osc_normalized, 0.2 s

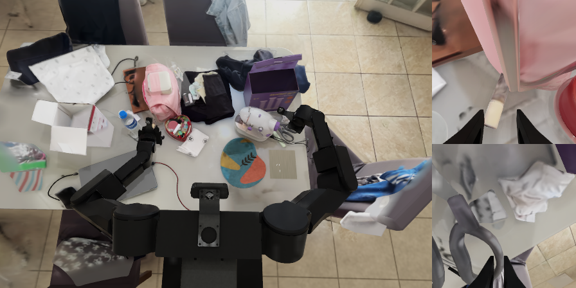R 480 -388 57, 12 -12 -99, 84 -51 16, 9. L 473 295 31, 81 4 -58, -3 -99 -11, 29. Camera 2 -17 1172, 32 0 -95, 2 -100 0

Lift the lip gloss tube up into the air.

[0.005, 0.014, 0.155, 0.015, -0.013, -0.004, 1.00, 0.031, -0.005, 0.000, -0.011, -0.026, -0.051, 0.40]
